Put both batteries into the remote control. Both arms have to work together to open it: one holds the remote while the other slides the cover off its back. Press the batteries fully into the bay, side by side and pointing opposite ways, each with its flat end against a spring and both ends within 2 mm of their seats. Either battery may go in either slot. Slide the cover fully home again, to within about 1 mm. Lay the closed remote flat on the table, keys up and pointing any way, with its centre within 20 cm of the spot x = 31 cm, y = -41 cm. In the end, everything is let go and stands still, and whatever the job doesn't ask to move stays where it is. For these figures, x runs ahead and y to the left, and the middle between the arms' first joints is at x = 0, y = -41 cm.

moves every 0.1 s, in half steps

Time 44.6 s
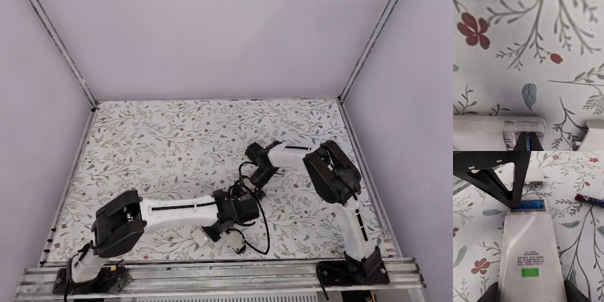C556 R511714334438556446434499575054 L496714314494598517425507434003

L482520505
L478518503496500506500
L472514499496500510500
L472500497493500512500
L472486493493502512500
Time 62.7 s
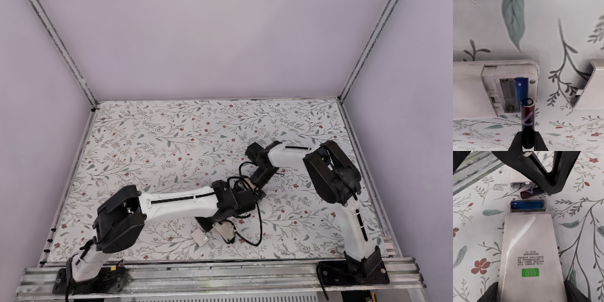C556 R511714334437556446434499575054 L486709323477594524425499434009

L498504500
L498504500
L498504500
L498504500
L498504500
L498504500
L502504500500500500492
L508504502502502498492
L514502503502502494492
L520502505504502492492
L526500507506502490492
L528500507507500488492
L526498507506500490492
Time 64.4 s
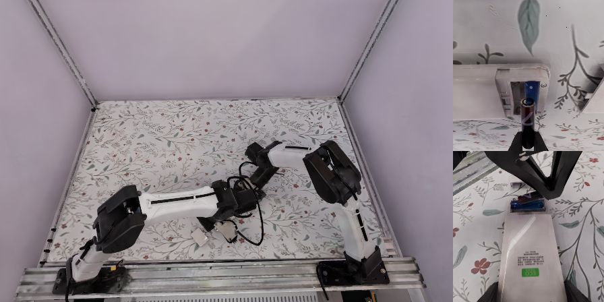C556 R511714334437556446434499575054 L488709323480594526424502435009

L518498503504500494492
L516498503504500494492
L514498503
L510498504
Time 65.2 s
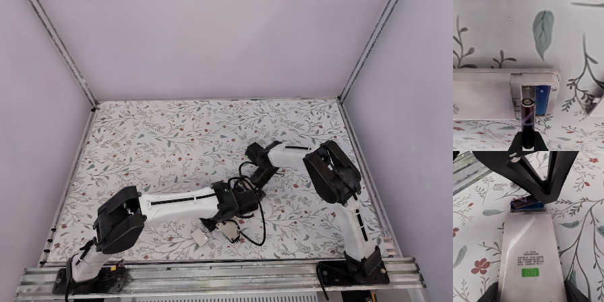C556 R511714334437556446434499575054 L490709324483594528424505435009

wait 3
L498502500
L496502500
L496506500
L496510500500500502492
L496516500
L494520500
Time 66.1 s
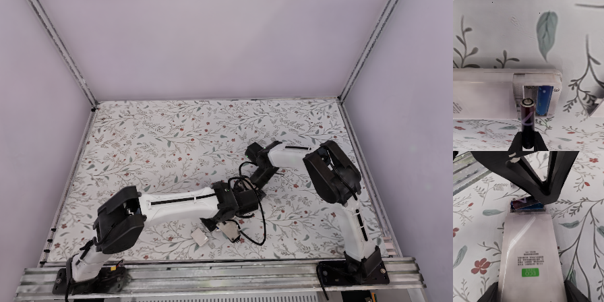C556 R511714334437556446434499575054 L491709324483594528424506435009

L494524498
L494526494
L490526492498500508492
L486526491498500510492
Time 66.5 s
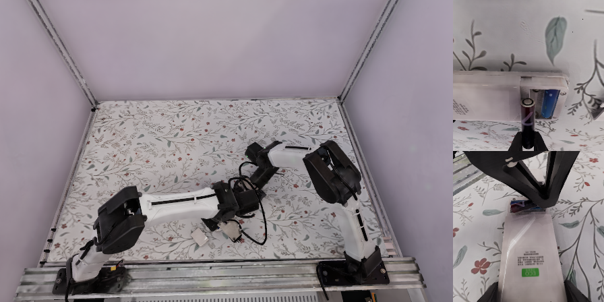C556 R511714334437556446434499575054 L492710324484594529424507435009

L486524491498500510492
L486520493498500508492
L486518493498500506492
L486518493498500506492
L486518493498500506492
L488518493498500506492
L488516495498500506492
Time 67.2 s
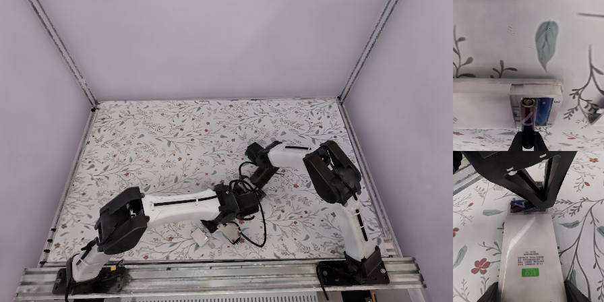C556 R511714334437556446434499575054 L491711323483594529424506435009

L494510498
hold
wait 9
L498500498498500502514
L498500498498500502506
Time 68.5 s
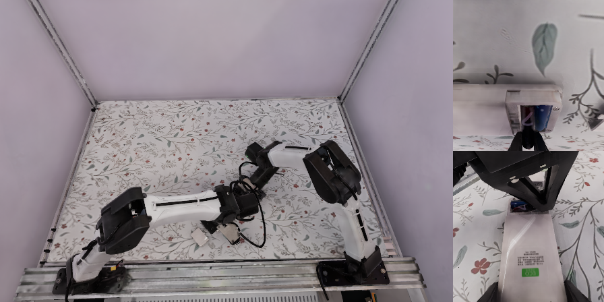C556 R511714334437556446434499575054 L491713323481594529424505435009

L498498498498500502505
hold
L506498502
L508498502
L508498502
L506496502498500496500
L504494502496500496500
L510490498487500487500
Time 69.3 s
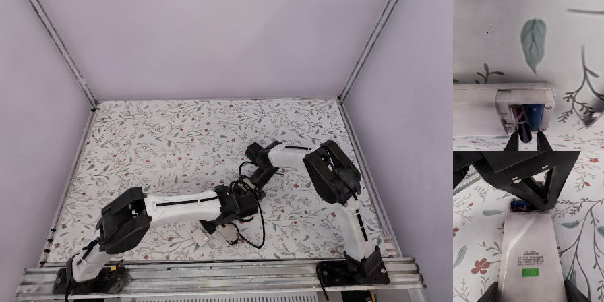C556 R511714334438556446434499575054 L489713323480594528424503435015

L518488493477502481500
L527482489462504466500
L531476487448506454500
L530470491447508443500
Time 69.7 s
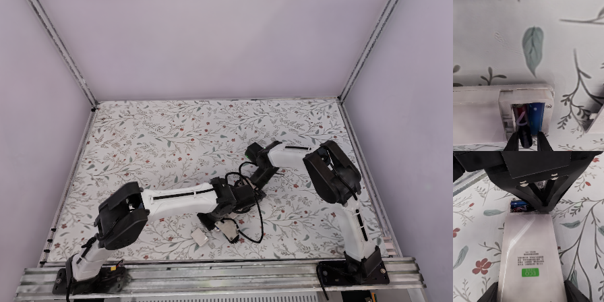C556 R511714333438556446434500575054 L490714322488599511425498434015

L530464493449510438500
L524464499463508444500
L520464503476506453500
L512470503487504467500
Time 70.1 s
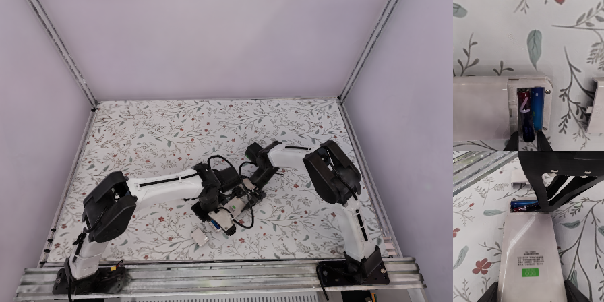C556 R511714333438556446434500575054 L490712322506600493425499434015

L508474502495504480500
L510472502501502484500
L508472504503502486500
L508472504503502486500
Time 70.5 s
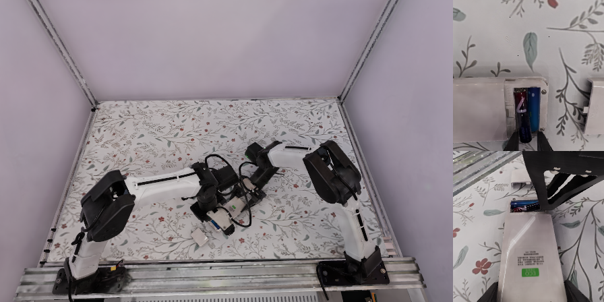C556 R511714333438556446434500575054 L490713322509599489425499434015

L506472504503502486500
L506472504503500488500
L506472504503500488500
L508474506503500488500
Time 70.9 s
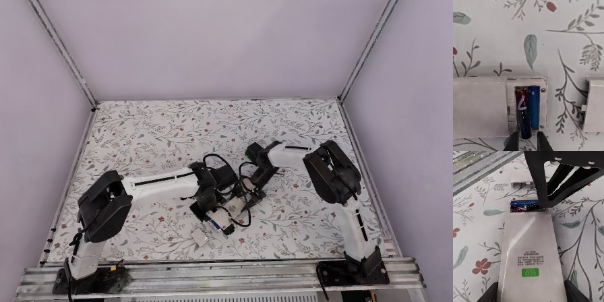C556 R511714333438556446434500575054 L490710322511599490424502435015

L506482504502500492500
L504496502
L500506500
L498508498
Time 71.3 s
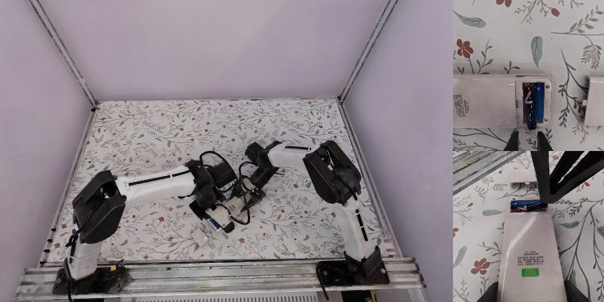C556 R511714334437556446434499575054 L491708322515598491424505435015

L498508498
L500506500
L500504500
L500504500
L500504500
L500504500
L500504500
L500506498500500502491
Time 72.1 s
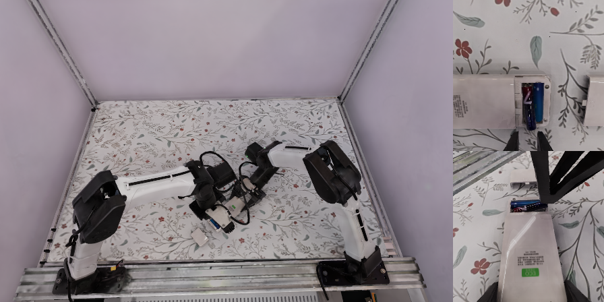C556 R511714334437556446434499575054 L491708322515598491424505435013

L502508498502502502491
L502514496
L502518494504500502500
L504524492
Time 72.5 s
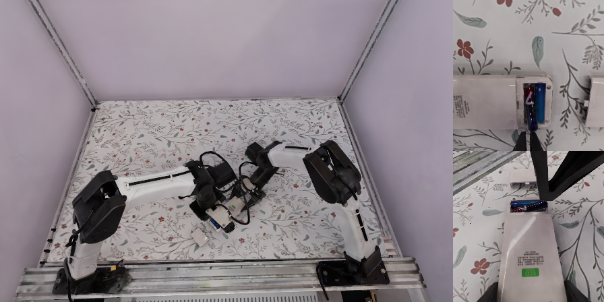C556 R511714334437556446434499575054 L491709323515598491424506435003

L506528492
L510528490
L512530491
L508532492
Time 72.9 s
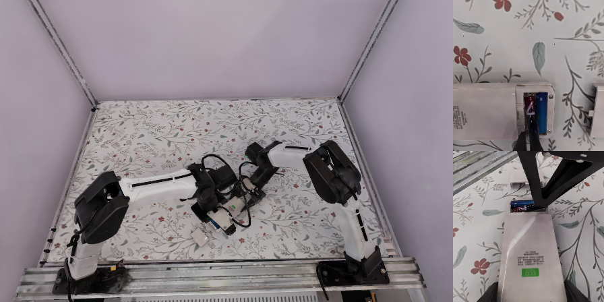C556 R511714334437556446434499575054 L493711322516598491424507436003

L506532494
L502532494
L496536492502498506500
L492532492500498508500
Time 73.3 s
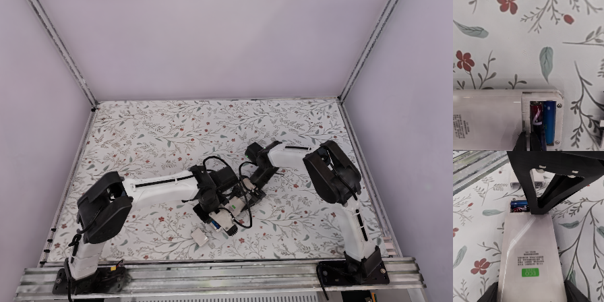C556 R511714334437556446434499575054 L494713322517598492424508436002

L490528490500498508500
L490526490500498510500
L488526489500498510500
L488526489500498510500
L488526489500498510500
L483522487497498512500
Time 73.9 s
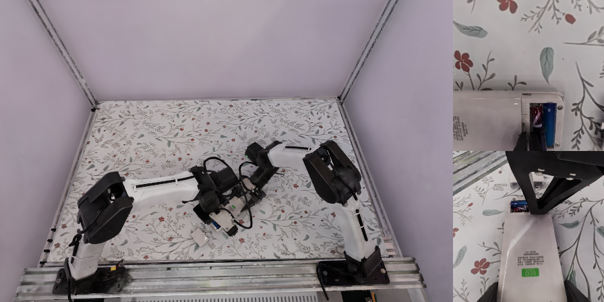C556 R511714334437556446434499575054 L494713322517598493424508435002

L477518487495498514500
L473502487493498514500
L472488489493498512500
L472474491493498512500
L474462491494498510500
L478460493496498508500
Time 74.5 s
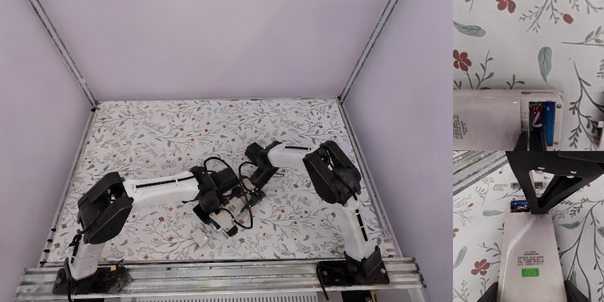C556 R511714333438556446434499575054 L494713322516599493424507435002

L484458497498498506500
L486462497
L488464499
L490466500
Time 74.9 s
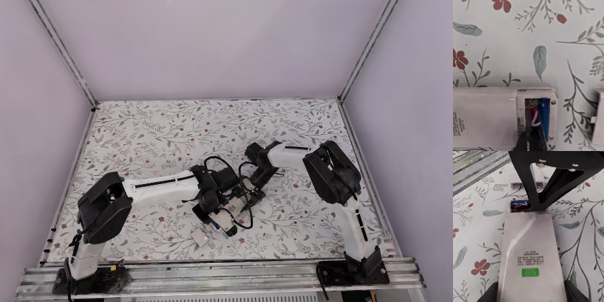C556 R511714333438556446434499575054 L493712321514599492424505435002

L490466500
L492466502
L492466502
L492468502
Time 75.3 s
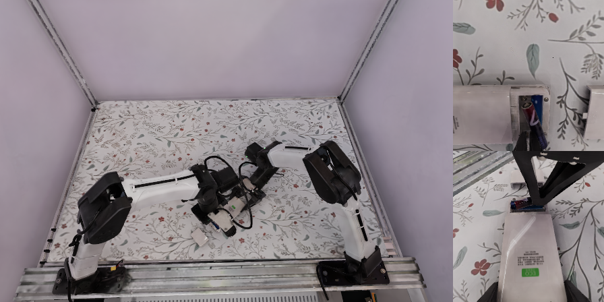C556 R511714333438556446434499575054 L491711320511599490424502435002

L500472506
L512474511504500492500
L517476513507500488500
L518486511504500490500
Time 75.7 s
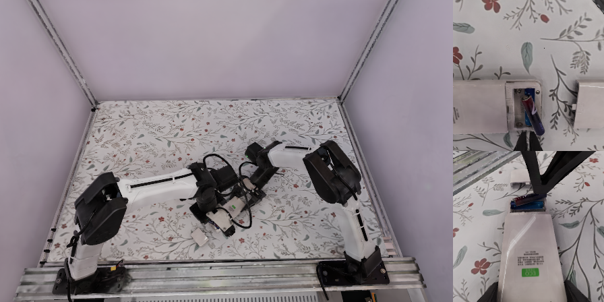C556 R511714334437556446434499575054 L491708320511599490424502435002

L512496507502500494500
L508504504
L506506504
L506506502
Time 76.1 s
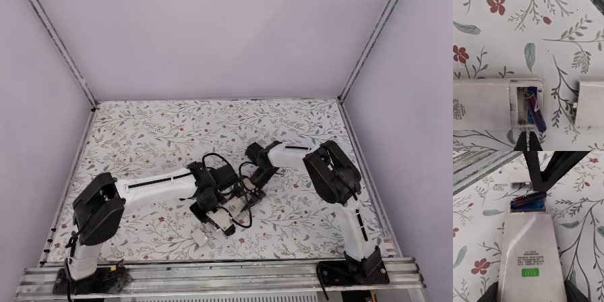C556 R511714334437556446434499575054 L491707320512599491424504435002

L504506502
L502506502
L500506500
L500506500
